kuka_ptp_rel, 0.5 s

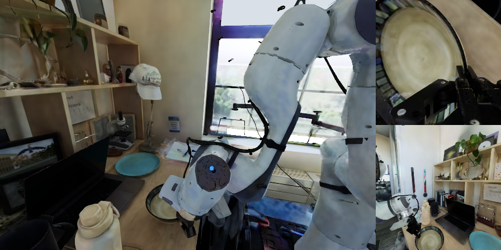R joints -4 6 15 -150 -72 151 36, 445 41 75, 29 -38 -88, -56 68 -48, 8. Camera 328 420 546, 25 -92 -31, -96 -27 4

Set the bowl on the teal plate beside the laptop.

PTP_REL {A1 0.31, A2 -0.74, A3 -0.51, A4 -0.17, A5 1.43, A6 0.18, A7 -1.59}
GRIP(0.4)
